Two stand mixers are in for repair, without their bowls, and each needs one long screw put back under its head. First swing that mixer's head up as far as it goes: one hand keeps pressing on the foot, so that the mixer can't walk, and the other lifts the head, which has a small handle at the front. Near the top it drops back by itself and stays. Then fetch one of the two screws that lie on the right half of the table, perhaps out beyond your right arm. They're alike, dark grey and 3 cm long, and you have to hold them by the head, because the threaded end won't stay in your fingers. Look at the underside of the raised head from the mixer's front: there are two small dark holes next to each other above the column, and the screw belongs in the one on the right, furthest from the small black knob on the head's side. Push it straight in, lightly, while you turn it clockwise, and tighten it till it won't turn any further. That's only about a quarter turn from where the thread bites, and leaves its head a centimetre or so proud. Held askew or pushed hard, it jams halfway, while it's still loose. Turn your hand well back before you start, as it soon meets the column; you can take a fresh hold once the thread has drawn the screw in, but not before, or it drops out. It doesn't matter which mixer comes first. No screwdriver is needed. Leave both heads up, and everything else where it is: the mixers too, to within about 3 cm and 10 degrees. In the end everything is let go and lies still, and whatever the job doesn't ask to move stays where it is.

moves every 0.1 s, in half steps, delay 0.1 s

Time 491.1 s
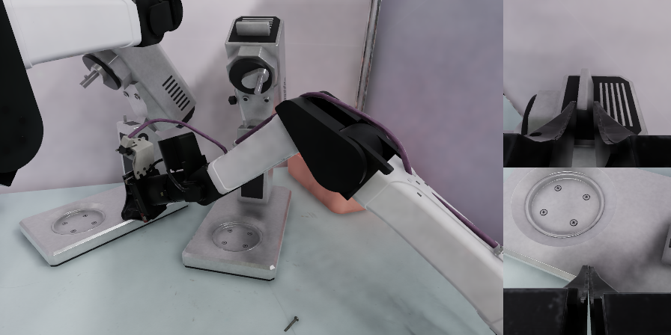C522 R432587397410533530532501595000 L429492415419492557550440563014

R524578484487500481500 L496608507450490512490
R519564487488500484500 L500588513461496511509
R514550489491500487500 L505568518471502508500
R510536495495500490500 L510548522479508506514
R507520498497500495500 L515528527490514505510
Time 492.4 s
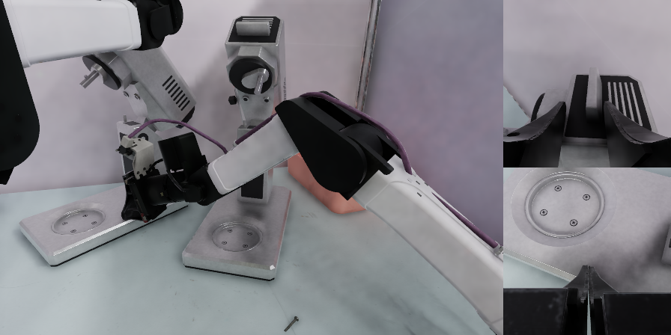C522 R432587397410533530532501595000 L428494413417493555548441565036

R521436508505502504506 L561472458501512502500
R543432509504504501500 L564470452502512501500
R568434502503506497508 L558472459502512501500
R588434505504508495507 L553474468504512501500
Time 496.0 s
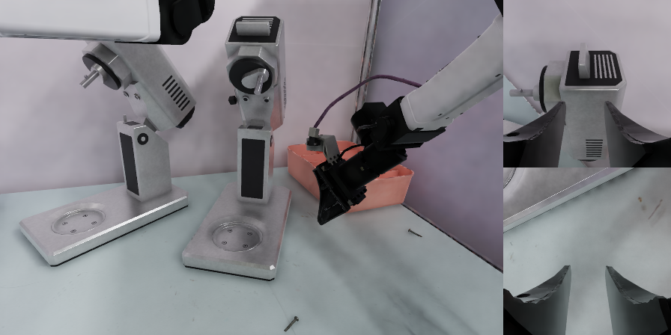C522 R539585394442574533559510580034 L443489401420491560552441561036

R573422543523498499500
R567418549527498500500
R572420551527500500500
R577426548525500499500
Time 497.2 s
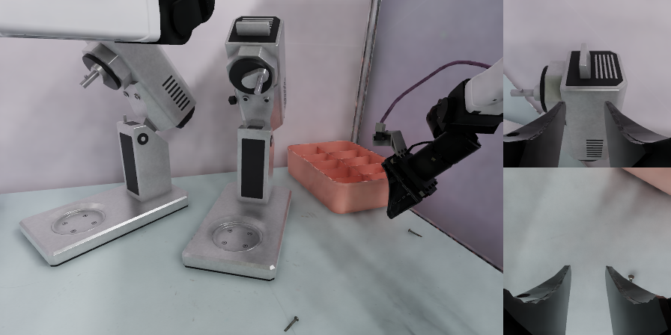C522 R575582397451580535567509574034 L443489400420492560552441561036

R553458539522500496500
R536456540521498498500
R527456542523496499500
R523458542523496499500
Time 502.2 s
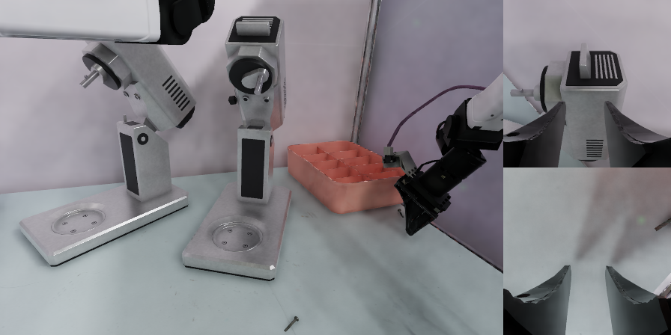C522 R588595399460587530567506574034 L443489400420492560552441561036

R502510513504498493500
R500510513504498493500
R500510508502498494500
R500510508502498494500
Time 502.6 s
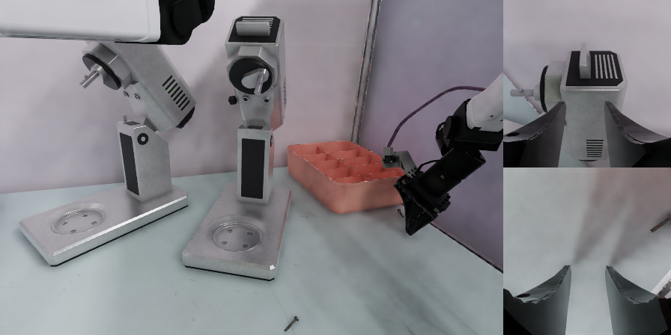C522 R588595400461586531568504574034 L443489400420492560552441561036

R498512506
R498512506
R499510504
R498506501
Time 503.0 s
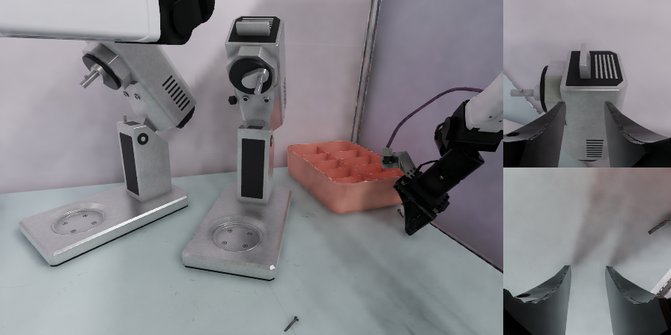C522 R589595401462587532567503574034 L443489400420492560552441561036

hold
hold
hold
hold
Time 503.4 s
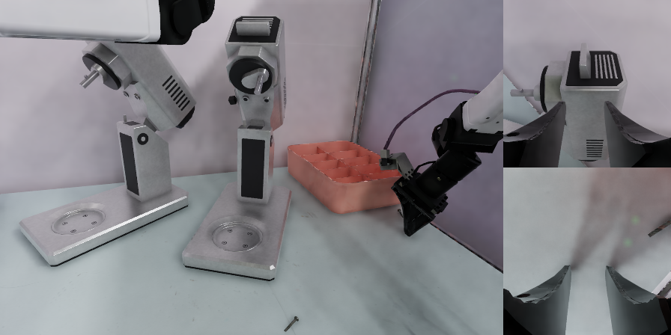C522 R588596401463587532567502574034 L443489400420492560552441561036

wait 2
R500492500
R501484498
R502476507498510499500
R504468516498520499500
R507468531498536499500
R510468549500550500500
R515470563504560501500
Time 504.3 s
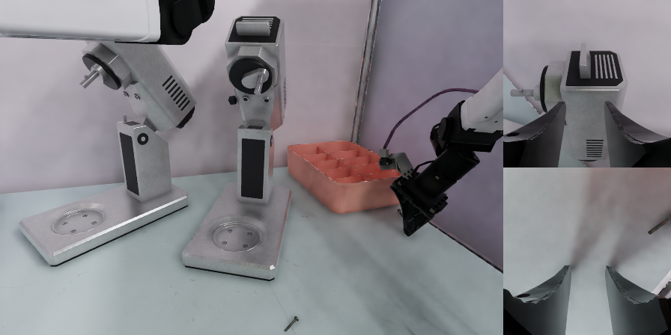C522 R588596401465588532572503569034 L443489400420492560552441561036

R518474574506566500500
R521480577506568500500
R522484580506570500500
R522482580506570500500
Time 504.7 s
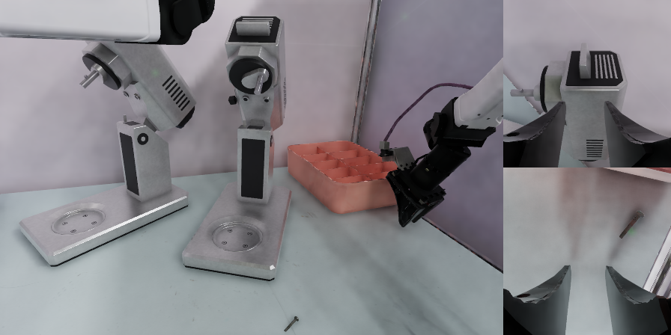C522 R590595408476589539588503548034 L443489400420492560552441561036

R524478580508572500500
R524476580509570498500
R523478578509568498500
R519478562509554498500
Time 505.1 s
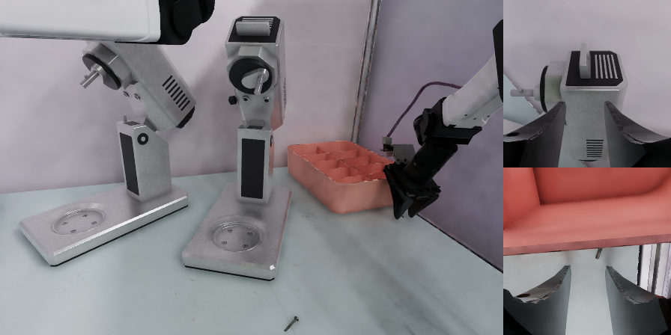C522 R591595416489589544598502521034 L443489400420492560552441561036

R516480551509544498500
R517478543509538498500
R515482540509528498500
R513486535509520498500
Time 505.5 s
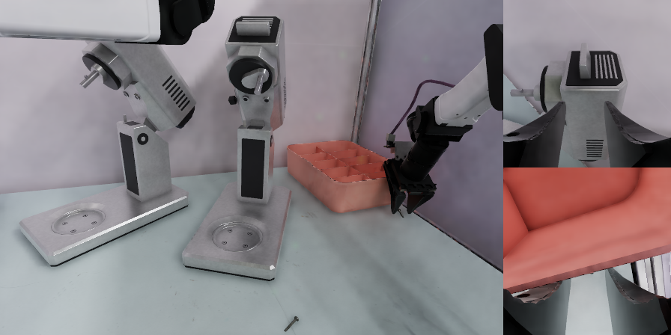C522 R592595421498589545600501503034 L443489400420492560552441561036

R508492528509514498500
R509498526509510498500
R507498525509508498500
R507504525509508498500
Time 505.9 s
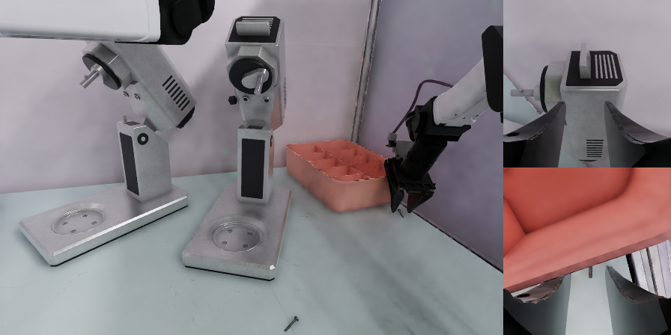C522 R593595422500589545600501498034 L443489400420492560552441561036

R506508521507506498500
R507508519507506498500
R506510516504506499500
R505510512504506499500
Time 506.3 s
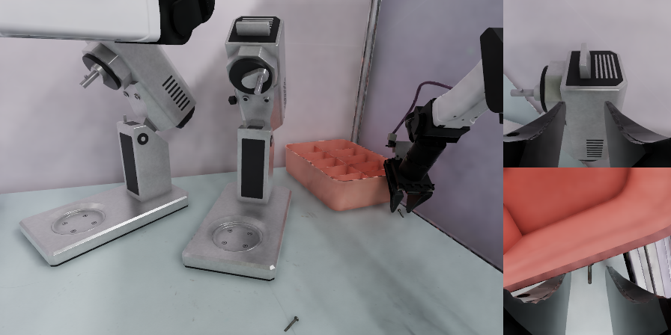C522 R593596423500588547600501498034 L443489400420492560552441561036

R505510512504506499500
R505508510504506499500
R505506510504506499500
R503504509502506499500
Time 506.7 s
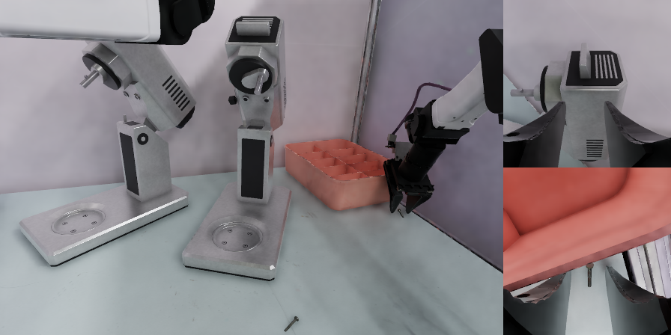C522 R593596423500588547600501498034 L443489400420492560552441561036

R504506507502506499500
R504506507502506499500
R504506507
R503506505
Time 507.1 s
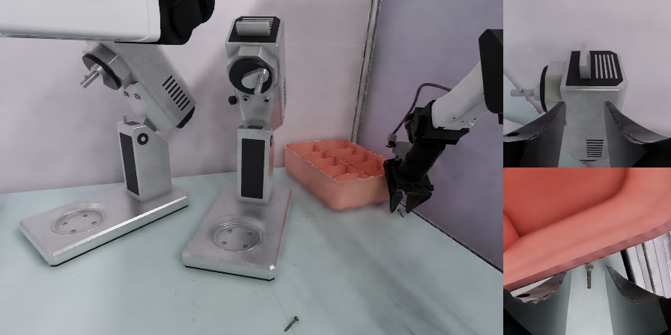C522 R593596424501588548600501497034 L443489400420492560552441561036

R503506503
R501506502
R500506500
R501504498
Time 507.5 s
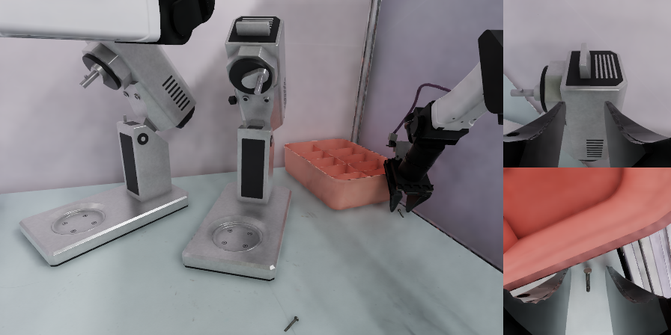C522 R594596425502587549600500496034 L443489400420492560552441561036

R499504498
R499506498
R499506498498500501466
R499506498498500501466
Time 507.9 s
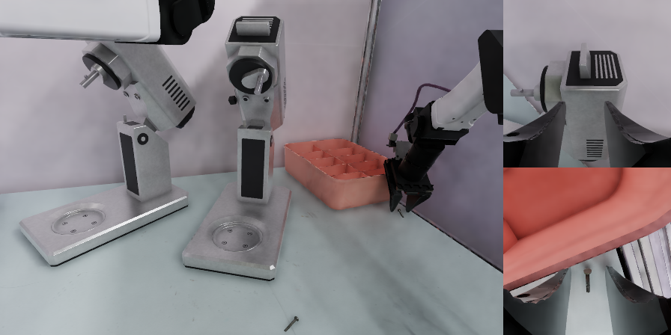C522 R594596425502587549600500495029 L443489400420492560552441561036

R499506496498500501476
R498506491496500501494
R498506491496500501494
R498506491496500501494
R498492491
R498480491
R499466489
R499454489
